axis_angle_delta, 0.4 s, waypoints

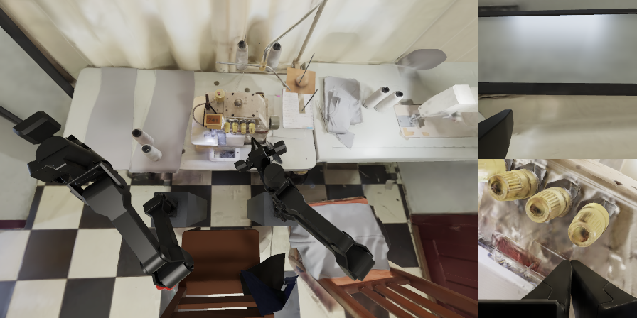R 244 -100 156, 93 31 -19, 36 -87 34, 0. L 187 443 351, 54 83 -11, 21 -1 98, 71. Camera -3 -11 812, 26 -5 -96, 0 -100 5

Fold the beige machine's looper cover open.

right position: 1.4 1.6 -1.5; rotation: 0.64 0.76 -0.12 9.1
left position: 0.0 0.0 0.0; gripper: 7.1
